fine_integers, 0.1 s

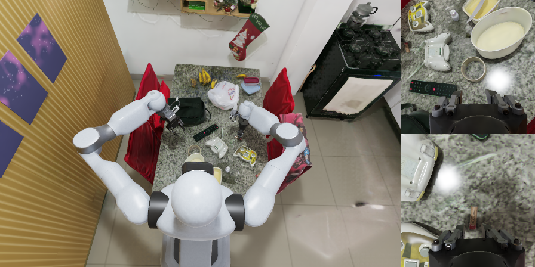R 566 -281 42, -1 -4 -100, 93 -38 0, 31. L 483 106 210, -8 -36 -93, -68 70 -21, 44. Camera -154 -4 1306, 50 -1 -86, 2 -100 2
56602,-28067,4250,25848,17414,-462,3123,48298,10559,20975,10481,-26984,4618,4424

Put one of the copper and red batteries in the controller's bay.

56740,-27984,3855,26081,16952,-570,2986,48317,10549,20980,10491,-26986,4605,4497
